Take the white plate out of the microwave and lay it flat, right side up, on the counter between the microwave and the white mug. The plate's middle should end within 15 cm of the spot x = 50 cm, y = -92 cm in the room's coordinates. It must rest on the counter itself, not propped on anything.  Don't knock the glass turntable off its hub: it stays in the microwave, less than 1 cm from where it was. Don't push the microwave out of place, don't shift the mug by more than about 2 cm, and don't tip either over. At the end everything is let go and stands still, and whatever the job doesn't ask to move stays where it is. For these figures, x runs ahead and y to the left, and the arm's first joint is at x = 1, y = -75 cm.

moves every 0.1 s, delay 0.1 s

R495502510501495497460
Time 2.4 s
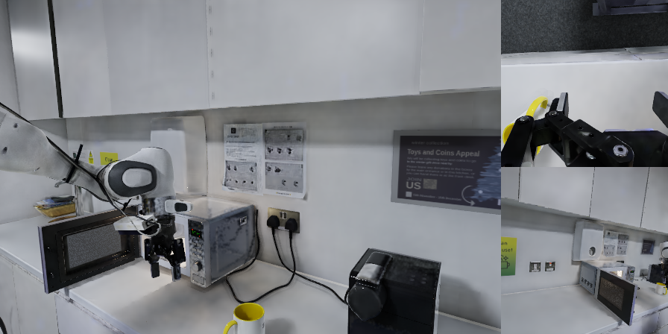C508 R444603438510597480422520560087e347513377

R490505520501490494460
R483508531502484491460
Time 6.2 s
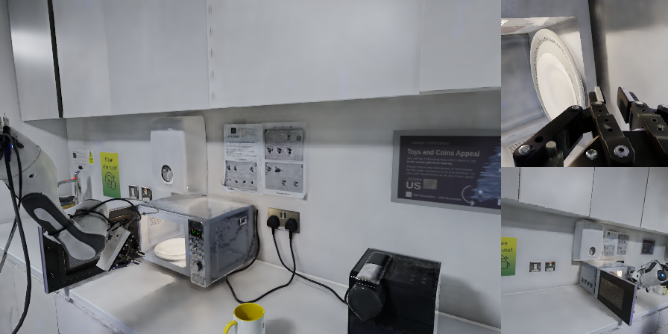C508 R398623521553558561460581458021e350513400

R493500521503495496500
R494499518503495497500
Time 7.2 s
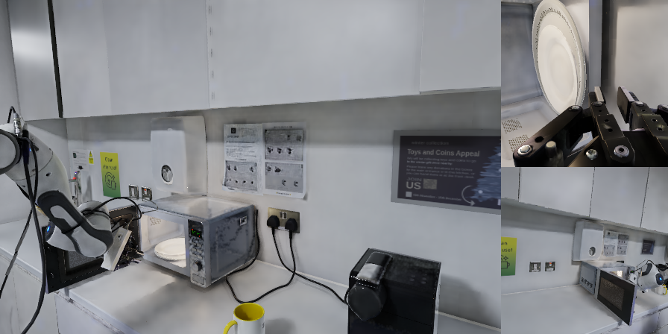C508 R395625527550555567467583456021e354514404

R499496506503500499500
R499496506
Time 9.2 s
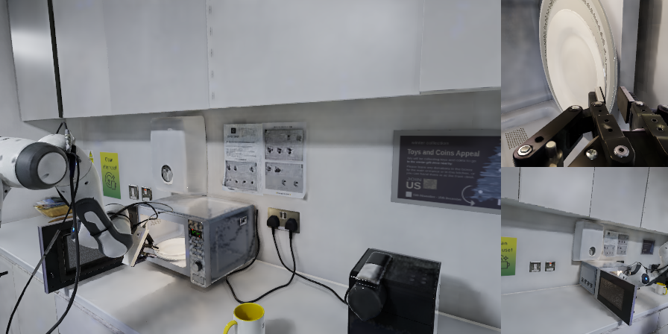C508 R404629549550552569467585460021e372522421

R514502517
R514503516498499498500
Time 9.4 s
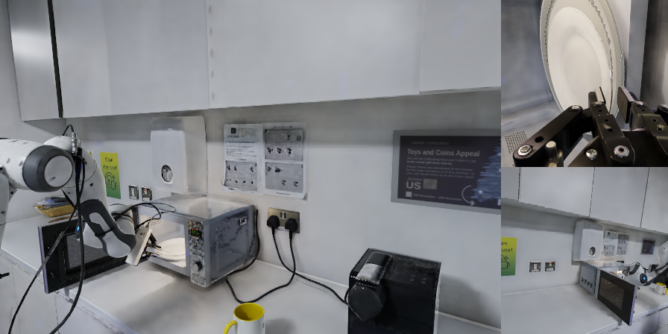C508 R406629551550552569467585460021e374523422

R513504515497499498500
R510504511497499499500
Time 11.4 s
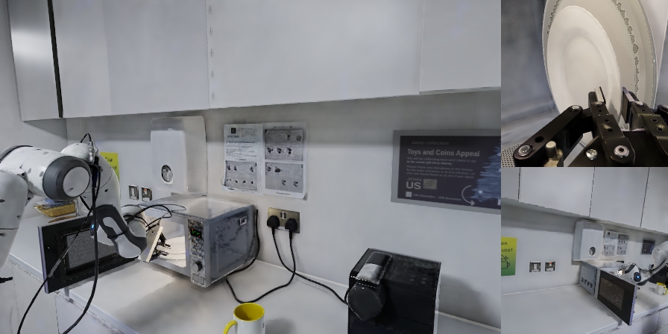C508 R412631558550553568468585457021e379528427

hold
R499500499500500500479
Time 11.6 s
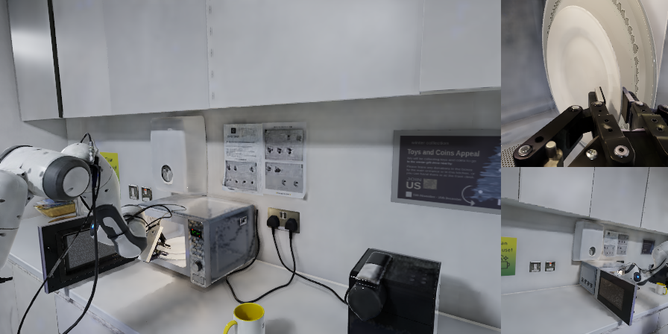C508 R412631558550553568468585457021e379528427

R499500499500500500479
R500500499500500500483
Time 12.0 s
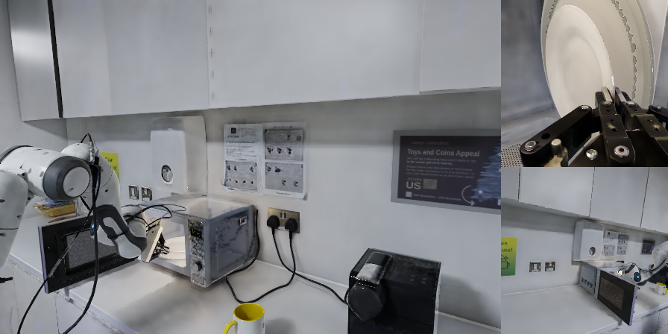C508 R411632558550554568468584457007e379528427

R501499499501500499494
hold
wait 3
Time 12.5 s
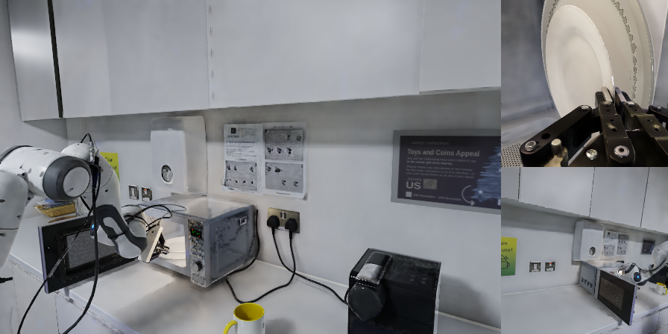C508 R411632558550553568469585457007e379528427

R500494499503501498494
R500488499505501497494
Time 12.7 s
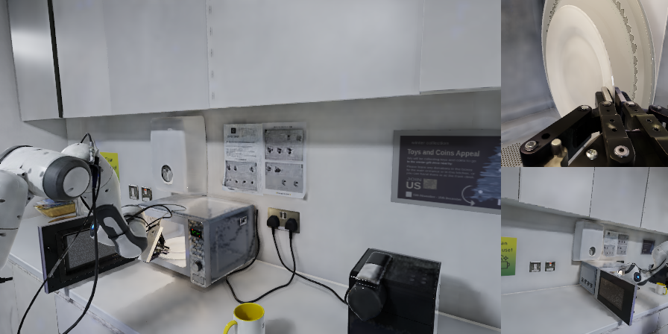C508 R412632558550553569469585457007e379528427

R498482497508501495494
R497476496510501493494
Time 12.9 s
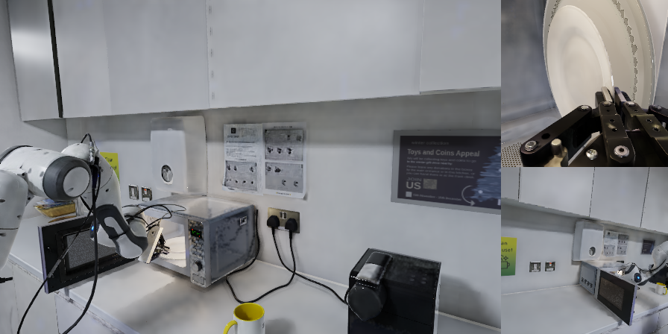C508 R412632558550551570470586459007e379528427

R493472491509501493494
R490469486508501494494
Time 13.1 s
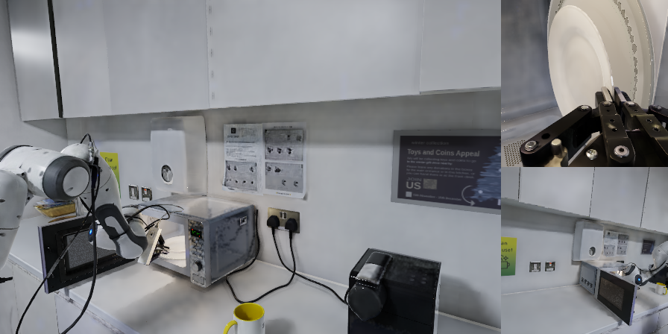C508 R411631558552547572472588462007e378527427

R483472474506502495494
R477475465505503496494
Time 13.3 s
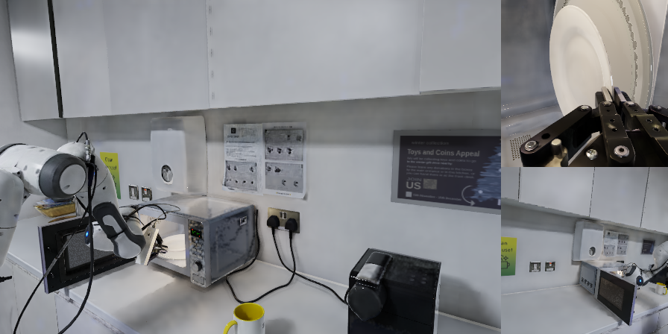C508 R409629556552545572473589464007e376525425

R482479470504503496494
R480480466503504497494
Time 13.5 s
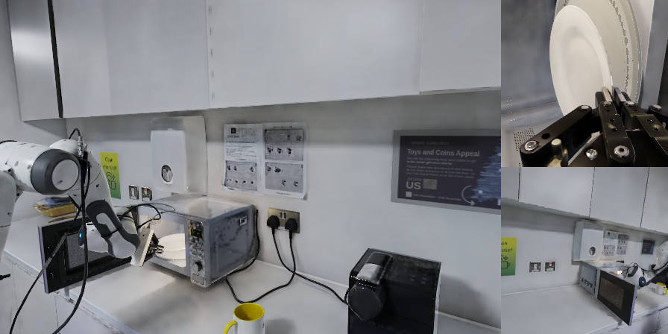C508 R405628551553544573474590465007e372522422

R479482463503505497494
R476483459503506497494
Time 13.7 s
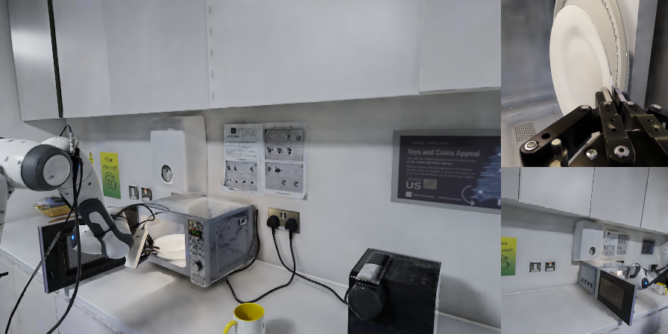C508 R402628548553544572473590465007e369521420

R474483455503507497494
R473482453503507497494
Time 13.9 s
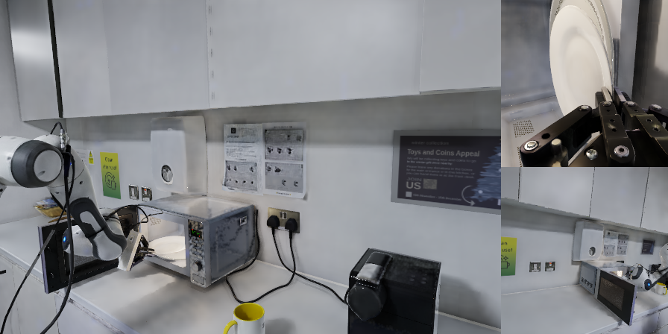C508 R398628542555544571472590465007e365519417

R474481451503507497494
R483481463503506497494
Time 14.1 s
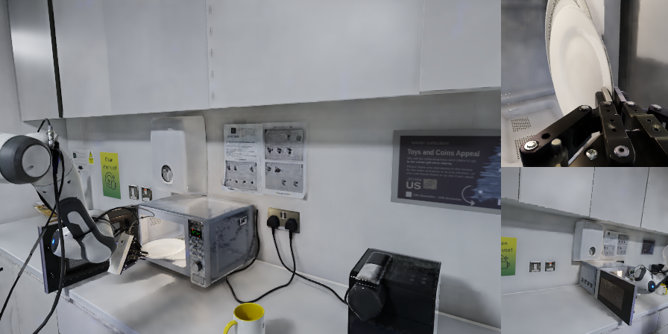C508 R393628535556545569471589466007e359516412

R487481461503507496494
R488482459503509496494
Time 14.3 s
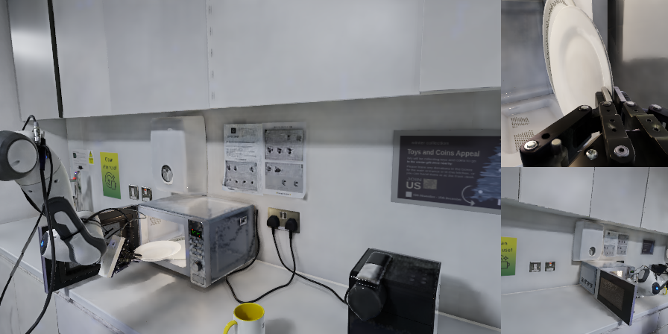C508 R391628530558545568471589466007e356515408

R485485454503510497494
R488484465503507497494
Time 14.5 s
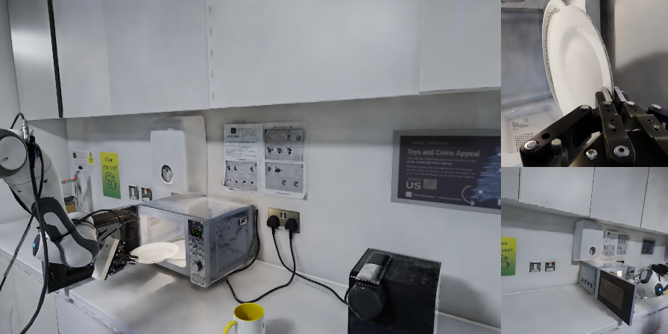C508 R389628525560545566469589467007e353514406

R490484462504508496494
R494484459504510496494
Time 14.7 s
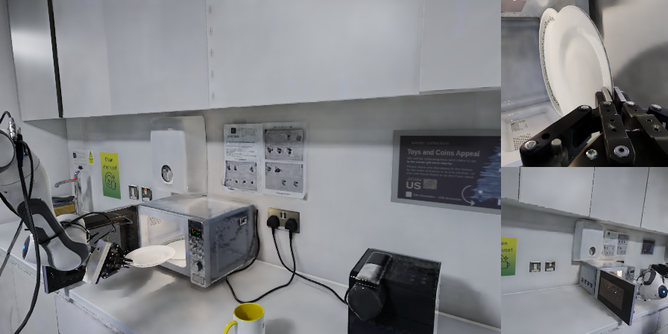C508 R387628520562545564469589468007e349514402

R494487452503513497494
R495486463503510497494
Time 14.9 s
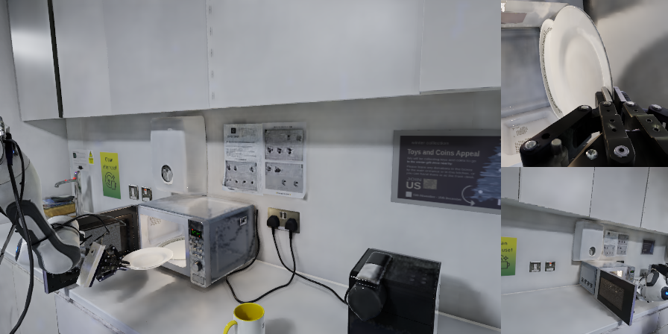C508 R386629514566545560466589470007e346513399

R500486462503511496494
R506486460502513496494
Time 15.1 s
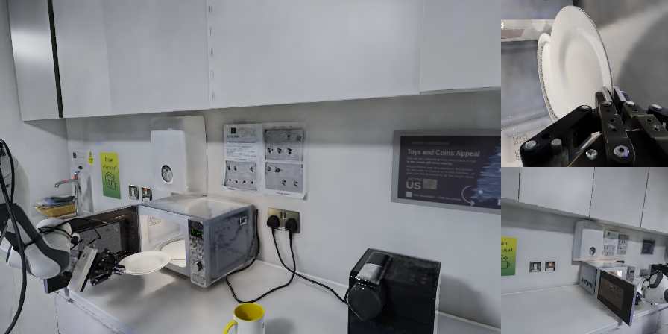C508 R385629508568545557465589472007e342513395

R509489455502515496494
R516491454501517496494
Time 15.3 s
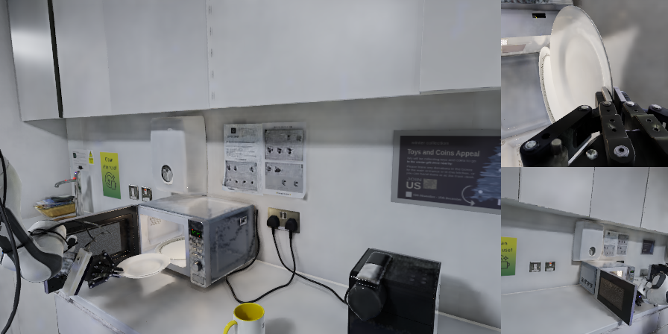C508 R387630502573545552462589475007e340513392

R521492455501518495494
R523492461500517496494
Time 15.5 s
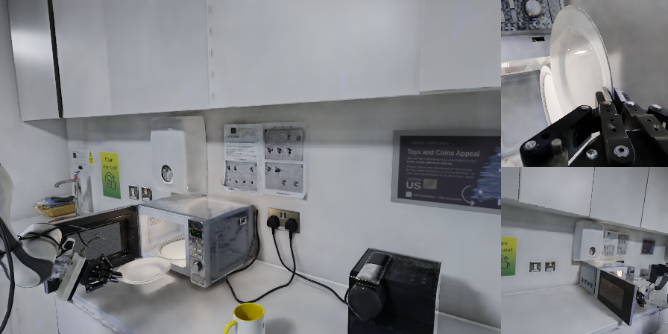C508 R390631495577545545460589480007e338514389

R527493466499517496494
R532495469499517497494
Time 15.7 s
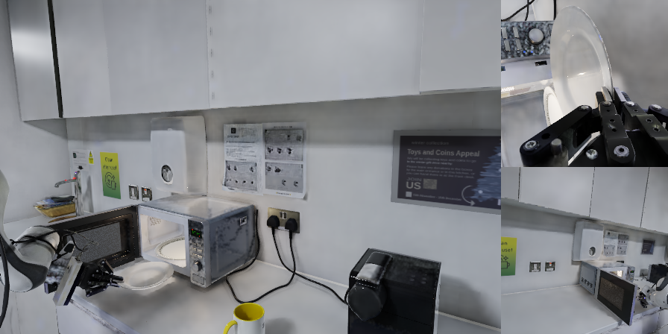C508 R393631489581544538459590483007e337514388

R533496473499516498494
R539498476499517499494
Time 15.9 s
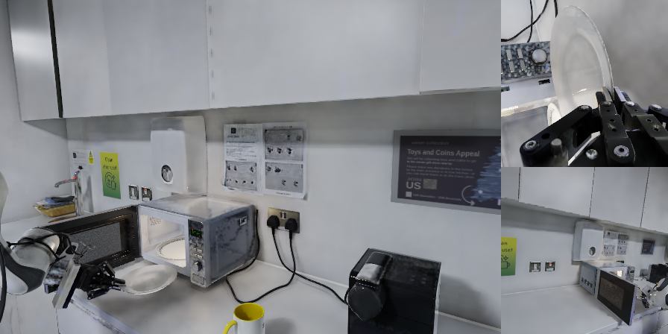C508 R398632485585543531459590487007e337514388

R542500478498518499494
R543502479498518500494
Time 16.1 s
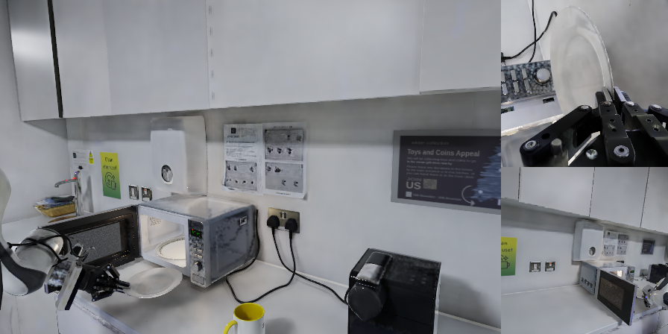C508 R404631481587543524459590490007e338514389

R544505483498518500494
R545506487499518501494
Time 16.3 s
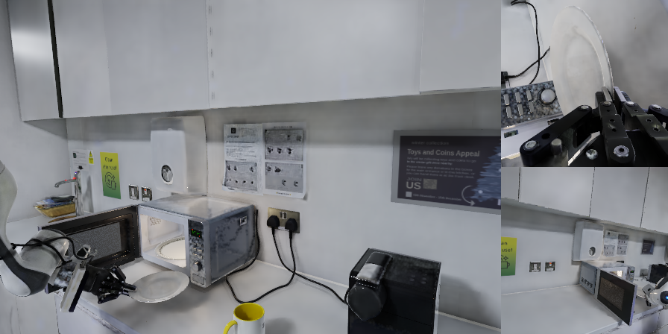C508 R411632476589542517458591493007e340513391

R546507490499518501494
R546509493500518502494
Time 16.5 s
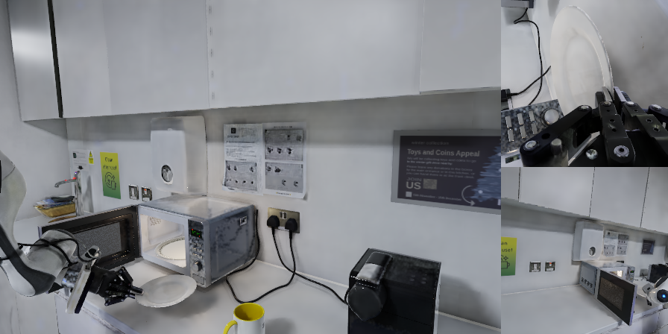C508 R419633473590543507457590497007e344513396

R543510495500516502494
R535509498500513502494
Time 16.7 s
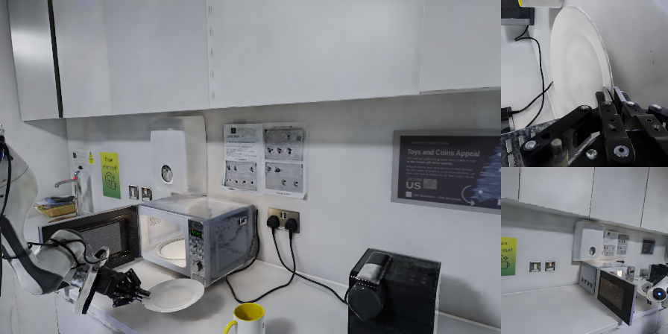C508 R424634471590543501457590500007e348513398

R526511501500509502494
R518513504500507502494
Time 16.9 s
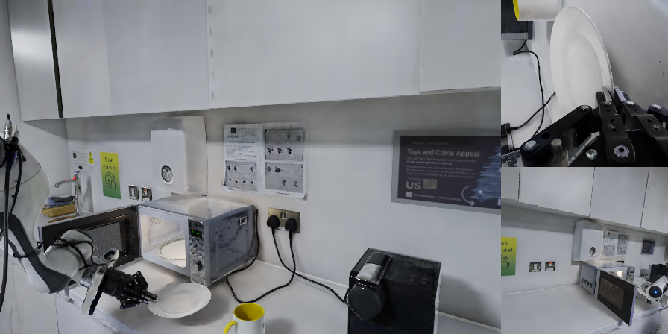C508 R428637470589545496455589502007e351513401

R512509506500504501494
R508509507
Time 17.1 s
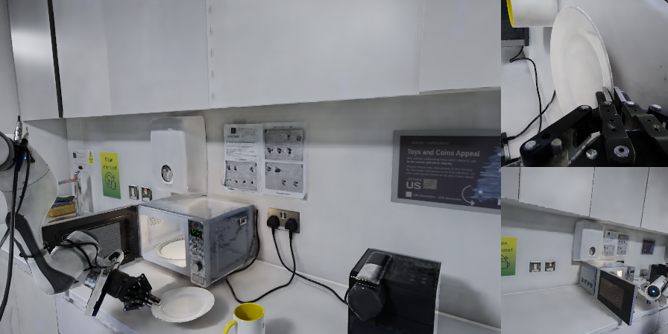C508 R429639469588547493454588504007e355514404

R507509508500501500494
R506508507
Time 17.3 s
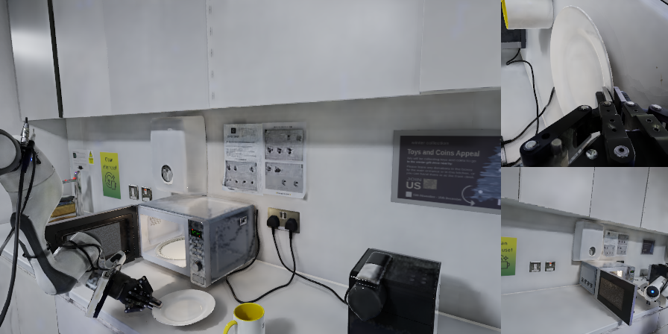C508 R429641469588547493453588504007e356514405

R506506507500501500494
R506505507
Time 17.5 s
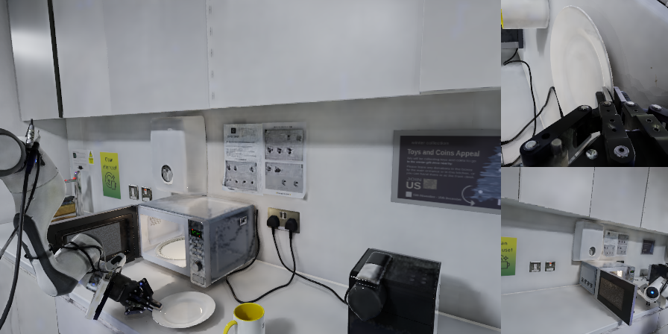C508 R429642469588548493453588504007e357515406

R506505507500500501494
R506505507
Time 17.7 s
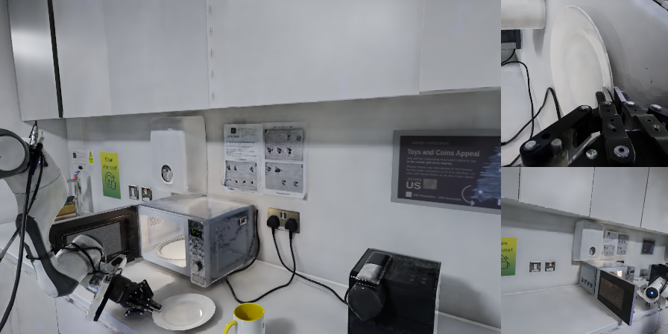C508 R429644469587548493452588504007e359515407

R506505506
R506504507
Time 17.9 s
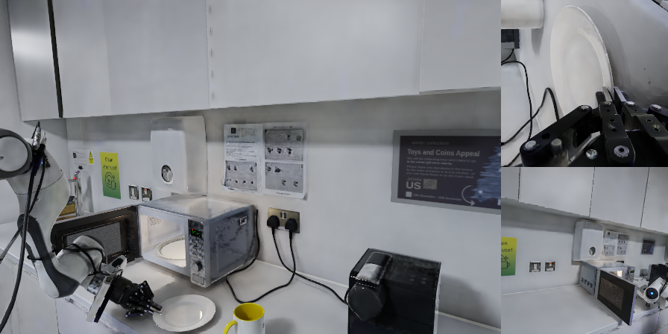C508 R430644470587548493452588504007e359515407

R505503506
R504503506
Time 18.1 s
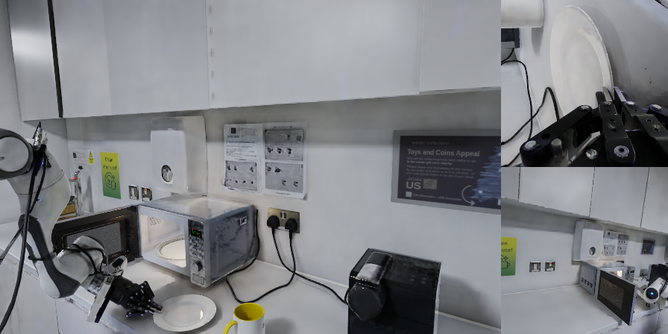C508 R430644470588548494452588504007e359515408

R504503505
R503503505
R503503505
R503502505
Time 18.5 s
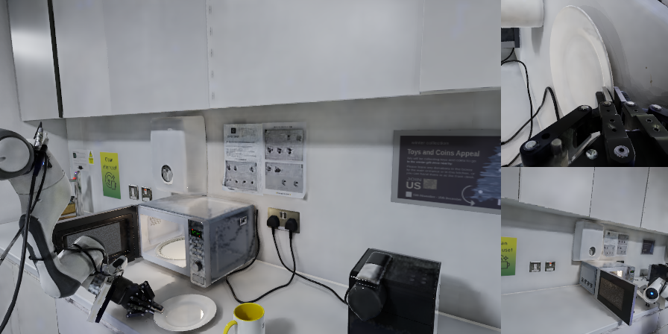C508 R430644470588548493452588504007e360515408

R502502504
R501502502
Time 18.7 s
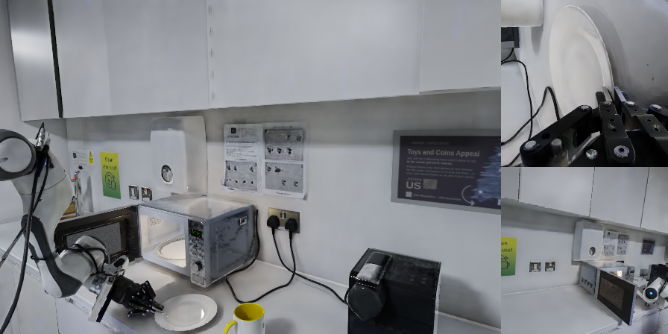C508 R431645471587548493452588505007e361516409

hold
hold
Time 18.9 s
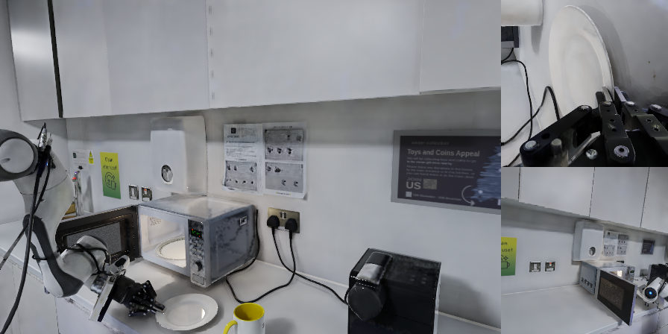C508 R431645471587548493452588505007e361516409

hold
hold
R499500499499500501514
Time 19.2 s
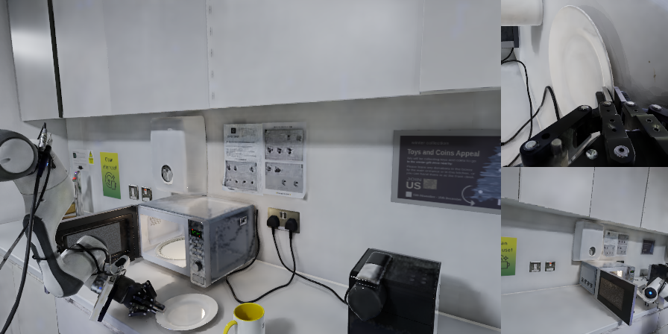C508 R431645471587548493452588505007e361516409

R499499499499500501509
R496497499499500501515
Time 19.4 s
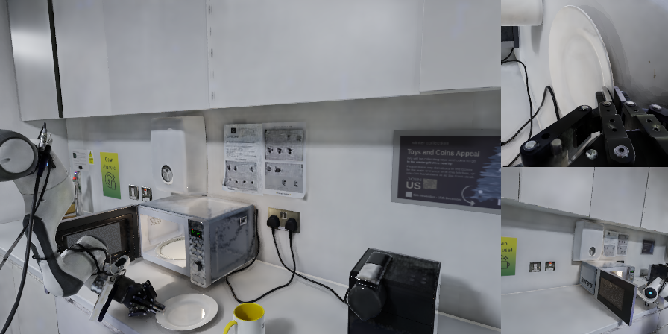C508 R432644471588547493453588504017e361516409

R491498499500500501506
R481494500500500502507
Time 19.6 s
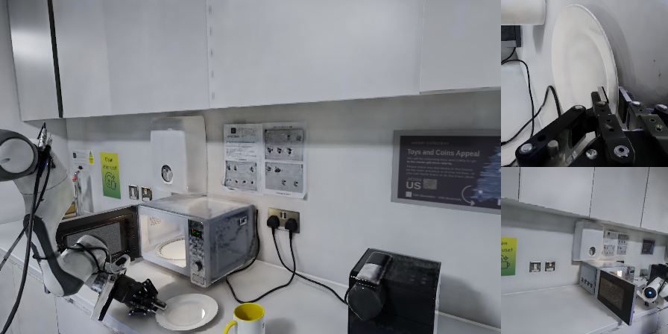C508 R432643472588547493453588504022e361516409

R470491500
R460481500
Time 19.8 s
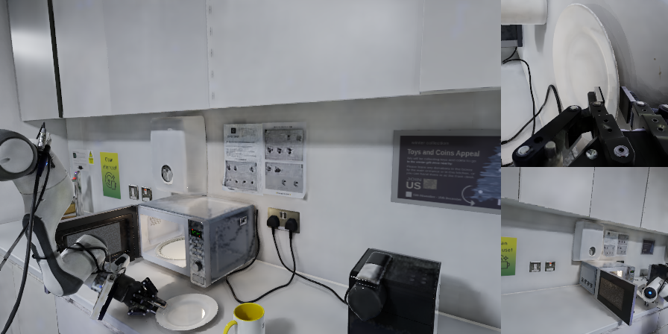C508 R428643472587548492452588504023e360515408

R454471500
R458462498
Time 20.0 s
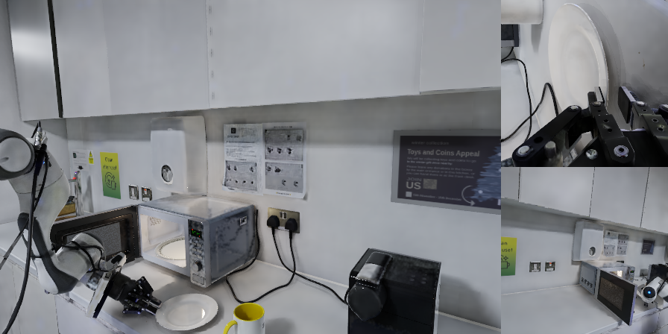C508 R422641474586550492451587504023e356515406

R465457495
R475462491
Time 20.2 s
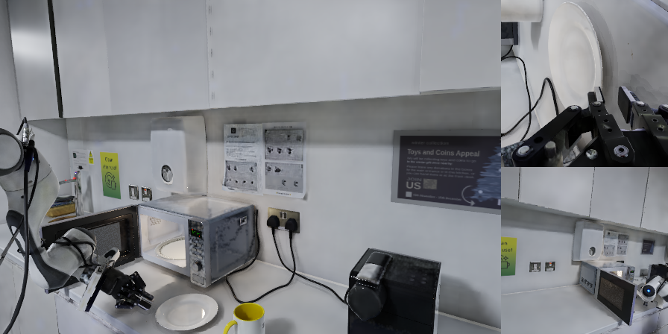C508 R418638475586550492450587504023e352514403

R482470490
R489480489
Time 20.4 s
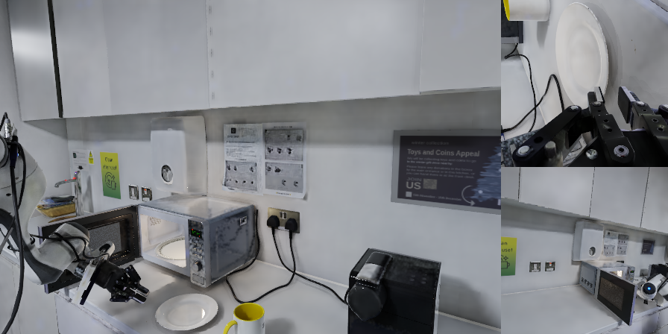C508 R416632475587549493452587504023e347513399

R492488490
R493493491
